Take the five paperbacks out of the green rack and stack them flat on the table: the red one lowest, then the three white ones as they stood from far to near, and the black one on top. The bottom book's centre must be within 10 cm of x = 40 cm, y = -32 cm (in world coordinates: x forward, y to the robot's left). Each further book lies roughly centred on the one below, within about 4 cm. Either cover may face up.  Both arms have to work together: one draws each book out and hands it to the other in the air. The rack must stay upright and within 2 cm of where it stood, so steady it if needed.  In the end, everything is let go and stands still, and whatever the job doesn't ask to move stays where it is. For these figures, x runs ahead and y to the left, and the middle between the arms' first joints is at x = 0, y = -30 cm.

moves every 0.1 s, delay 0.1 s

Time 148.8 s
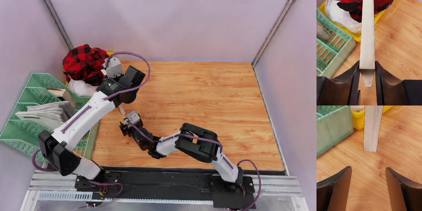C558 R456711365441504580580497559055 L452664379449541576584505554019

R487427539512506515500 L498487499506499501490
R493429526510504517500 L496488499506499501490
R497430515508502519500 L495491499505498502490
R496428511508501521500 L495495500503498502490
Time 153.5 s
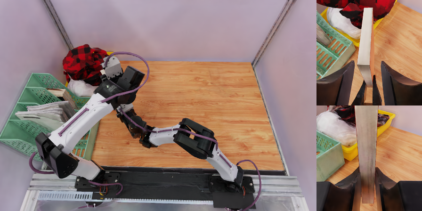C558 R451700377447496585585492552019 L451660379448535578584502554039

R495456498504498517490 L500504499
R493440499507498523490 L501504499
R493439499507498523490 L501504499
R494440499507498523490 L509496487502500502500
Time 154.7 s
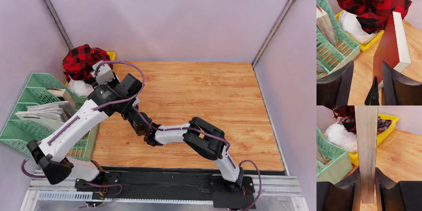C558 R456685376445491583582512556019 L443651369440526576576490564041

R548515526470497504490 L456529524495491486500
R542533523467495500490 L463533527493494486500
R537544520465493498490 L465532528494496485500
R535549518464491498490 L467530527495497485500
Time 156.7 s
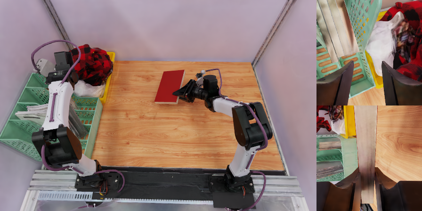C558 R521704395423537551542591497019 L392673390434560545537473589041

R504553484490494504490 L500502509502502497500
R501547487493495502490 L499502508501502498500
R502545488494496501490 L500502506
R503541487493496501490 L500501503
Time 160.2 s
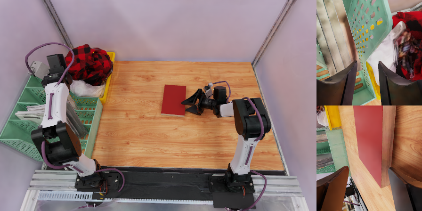C558 R536720389419539544540591491064 L384677392434559547536470588030

R505448495498499503500 L506513510504508498500
R501455499497500502500 L507512510504509498500
R501470502496501502500 L507507514508512498500
R501485502495502502500 L508506516510514498500
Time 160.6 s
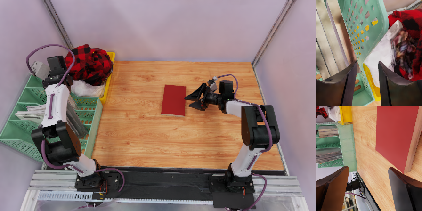C558 R537705387418537543539592495064 L384678394437558551539467586030

R501494502495502502500 L508505513509514498500
R502496503496503502500 L508504510507512498500
R502495505497503502500 L508501508504509498500
R502494505497503502500 L508496506502507498500
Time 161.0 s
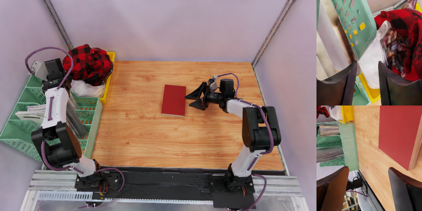C558 R537704387418538542539592493064 L384678398442553561546460579030

R501494505498502502500 L508490504501505499500
R501494505 L507484502501504499500
R500495504 L505487499498500502500
R500498502 L504495494494496504500
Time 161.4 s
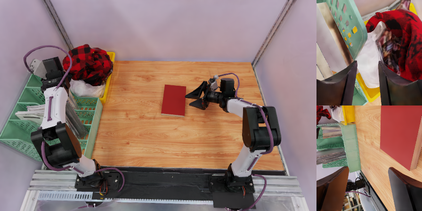C558 R537703387418537543537592491064 L385675399443552564548458577030

L503505490490492506500
L501509488488489508500
L501510488486487508500
L498512488485486508500
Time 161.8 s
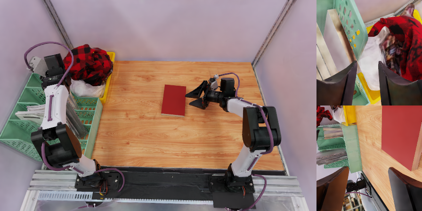C558 R537703388418537543537592491064 L384672397435551556545466583030

L498515490488489505500
L499518491492492503500
L500521493495495501500
L501522496497497500500
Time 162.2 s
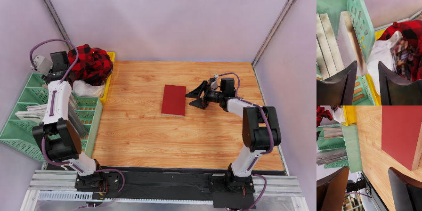C558 R537703388418537543537592491064 L382674395427551546539476589030

L502526498497499499500
L503526499
L503523501
L503522502
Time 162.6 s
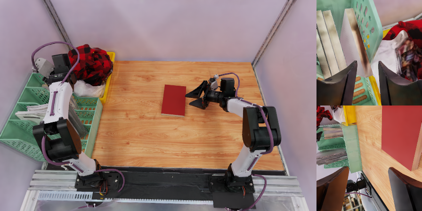C558 R537703388418537543537592491064 L382677394426552544538478590030

L503521502
L503520502
L504518501
L504516501
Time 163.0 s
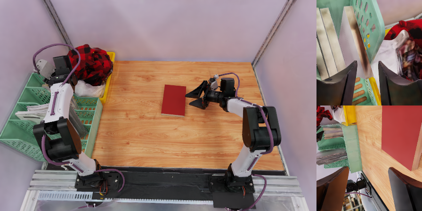C558 R537702388418537543537593491064 L381679395426551544538477590030

L504516500
L504517500498500498500
L505517500497500498500
L504515499497500498500
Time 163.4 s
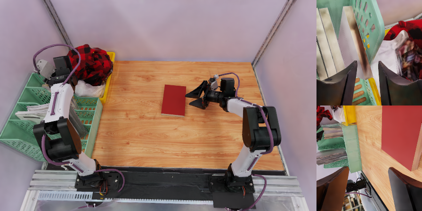C558 R537702388418537543537592491064 L381680395426551544538477590030

L503509500
L502505499
L502505498
L502505498
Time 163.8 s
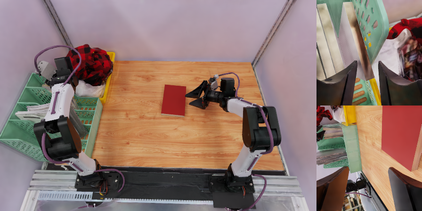C558 R537702388418537543537593491064 L381682395426552544537477590030

L502505498
L502505498
L502505498
L502504498
L502504498
L502504498
L502504498
L501507498497498500500
L501509498495495500500
L500509498495495500500
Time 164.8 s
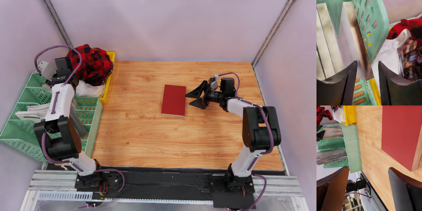C558 R537702388418537543537593491064 L381682395426551543536477590030

L500508498495497499500
L500507497496499498500
L500507497497499498500
L500506498497500498500
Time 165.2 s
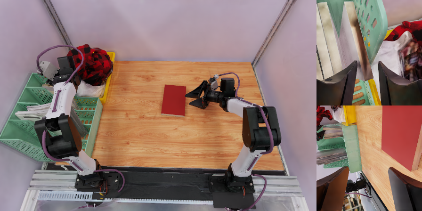C558 R537702388418537543537593491064 L381682396424550540534478592030

L500506498497500498500
L500506498497500498500
L500506498497500498500
L500505498497500498500
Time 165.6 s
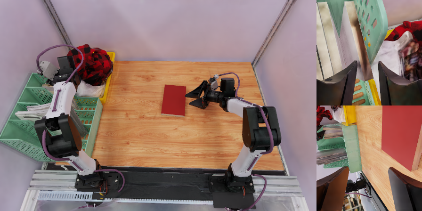C558 R537702388418537543537593491064 L381682396424551539533479592030

L501505498
L501505498
L501505498
L501505498
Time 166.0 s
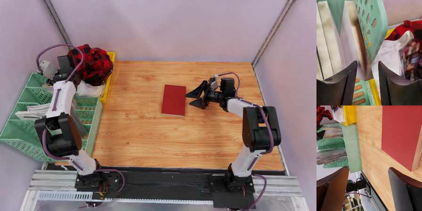C558 R537702388418537543537593491064 L382683396424553539533480592030

L499499498
L496495498
L496494498
R500501500499500500491 L496494497501500502471
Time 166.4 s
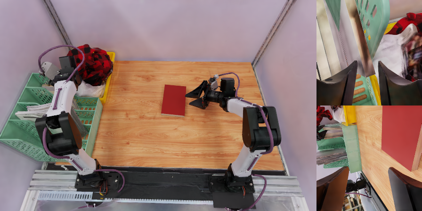C558 R537702388418537543537593491064 L383686395426555538534481592029

R500500500499500500491 L496494496501500502471
R500500500499500500494 L497493497502500502476
L496494497502500502476
L496493497502499502476
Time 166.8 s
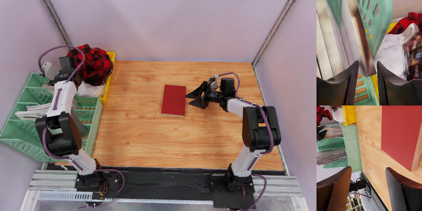C558 R537703388418537543537592491056 L383686395426555538534482592025

L496492497
L501490497
L505487497
L513484495499497502490
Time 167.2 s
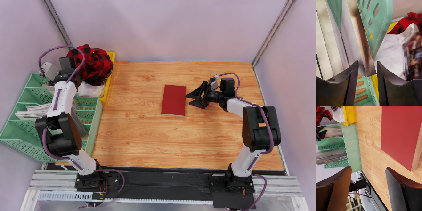C558 R537703388418537543537592491056 L383686395426555538534481592025

L520481494497495502490
R484490508507501496500 L528476492493492503490
R467480515513501492500 L533474496493490502481
R452471523520501488500 L537468498493487503484
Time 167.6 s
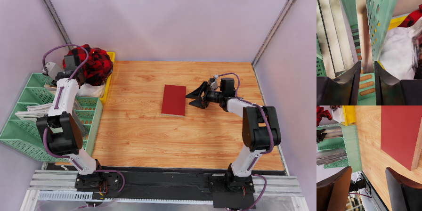C558 R537703388418538543538592491056 L388685390424558528531494595017

R441463527525501486500 L539463498495485504485
R443462528528504485500 L531454493500491505486
R448466528528507485500 L522447487505497506486
R451471524527509484500 L515442483508503506490
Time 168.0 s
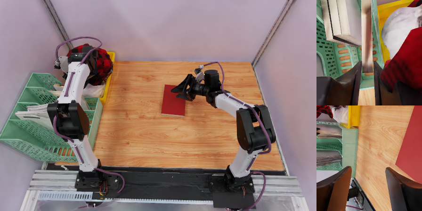C558 R517693393420537546547587512056 L400682390423563513524509597015

R452473521527509484500 L511434484510507506490
R454478514527510484500 L512428481511510506490
R457484509527510485500 L514427480510512505490
R461490500527511485500 L518432479509514505490
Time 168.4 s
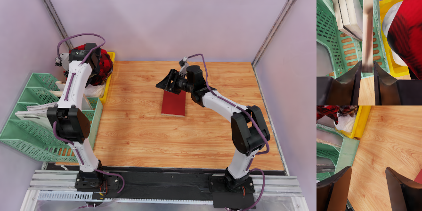C558 R500685394425535556558575532056 L406673386424563519530508595015

R462489495529511486500 L521438480508516504490
R465487489532512488500 L529448479507518503490
R468487484533512490500 L536454478507520502490
R474493477533513491500 L546460481506523500490
